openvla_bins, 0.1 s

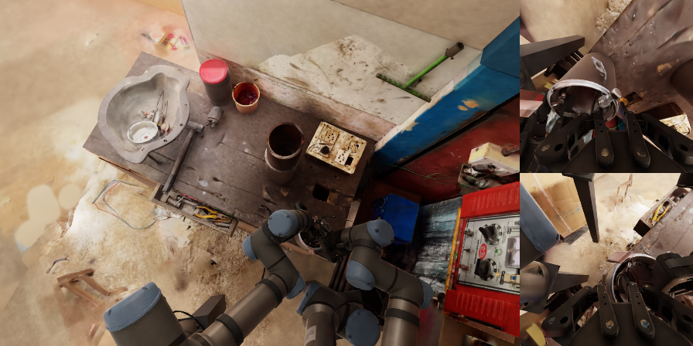R 217 273 1077, -42 35 84, -39 -90 18, 34. L 194 177 1101, 43 12 90, -39 -87 30, 35. Camera 1248, 0 -26 -97

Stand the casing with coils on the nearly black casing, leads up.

126 128 128 128 127 128 101 128 128 128 128 128 128 101
